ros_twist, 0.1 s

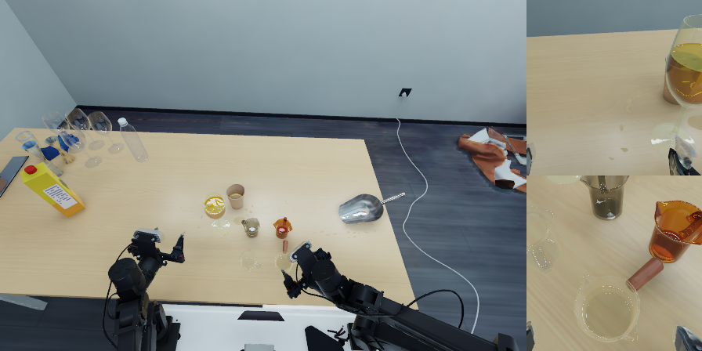R 177 -102 104, 60 52 -61, 66 -75 1, 87. L 237 295 158, 96 -16 -22, -16 -99 1, 86. Camera -86 -2 872, 62 1 -78, 3 -100 1

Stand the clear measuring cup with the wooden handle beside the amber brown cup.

finished: true
